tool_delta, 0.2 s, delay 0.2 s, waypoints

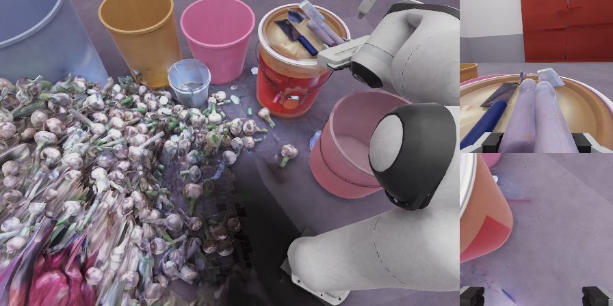R 479 543 821, -7 99 9, 60 -3 80, 78. L 330 545 641, -43 30 85, 90 4 43, 50. Camera 900, -1 90 43, 100 1 0

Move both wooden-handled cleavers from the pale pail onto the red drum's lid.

L505493493500504500459
